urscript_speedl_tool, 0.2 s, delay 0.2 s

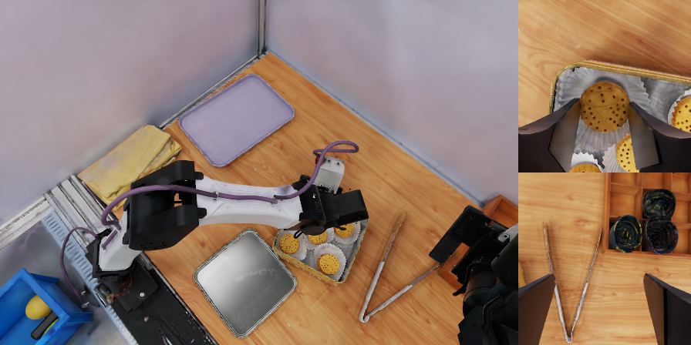R 361 490 82, 63 57 53, 73 -19 -66, 86. L 134 726 251, 20 77 60, 94 1 -33, 47. Camera 764, 0 90 43, 100 0 0

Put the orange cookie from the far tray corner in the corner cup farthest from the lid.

speedl(in_tool([0.000, 0.000, 0.000, 0.00, 0.00, 0.00]), a=5) # right
rq_move(0) # right
speedl(in_tool([0.084, -0.008, -0.107, -0.03, 0.00, -0.02]), a=5) # left
rq_move(70) # left
